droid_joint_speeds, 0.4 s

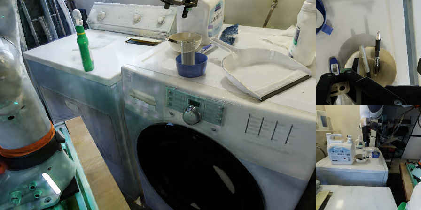R joints 1 14 16 -95 10 102 -1, 564 211 162, -20 19 -96, -20 95 23, 88. Camera 90 -493 349, 38 73 -57, 86 -51 -8

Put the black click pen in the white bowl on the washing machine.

[0.00, 0.00, 0.00, 0.01, 0.00, 0.00, 0.00, 0.00]
